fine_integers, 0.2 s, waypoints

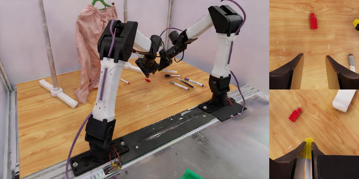R 369 -223 73, 43 66 -62, 73 -66 -20, 11. L 317 -114 84, 64 -30 -71, -1 -92 38, 36. Camera -422 409 532, 74 -43 -52, -50 -86 0
36874,-22282,7270,-22725,-8847,-9646,1074,31691,-11436,8433,25988,1740,9400,3598

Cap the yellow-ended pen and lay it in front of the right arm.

38231,-25094,6241,-22381,-10699,-9589,0,33513,-12303,7609,27333,408,10918,3614
